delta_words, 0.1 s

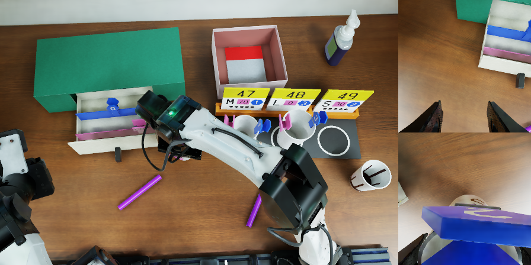R -32 815 268, 1 99 12, 98 1 -19, 62. L -330 656 173, -20 78 60, 95 -1 33, 36. Camera 897, 1 93 36, 100 -1 0

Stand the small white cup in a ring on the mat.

R right 24 up 19 near 12 cw 4 tipleft 1 close 5 L right 0 open 1
